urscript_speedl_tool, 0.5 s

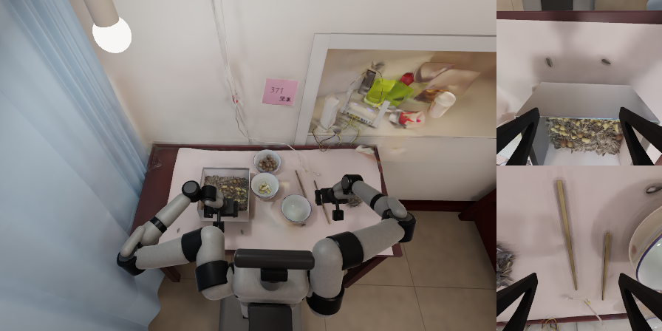R 341 1213 608, -12 97 19, -99 -9 -12, 89. L -115 1148 510, 5 100 0, -100 5 1, 89. Camera 1300, -1 83 55, 100 1 0

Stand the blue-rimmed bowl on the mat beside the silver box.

speedl(in_tool([0.070, -0.088, -0.016, 0.17, 0.35, -0.12]), a=5) # right
rq_move(2) # right
speedl(in_tool([0.000, 0.000, 0.000, 0.00, 0.00, 0.00]), a=5) # left
rq_move(3) # left
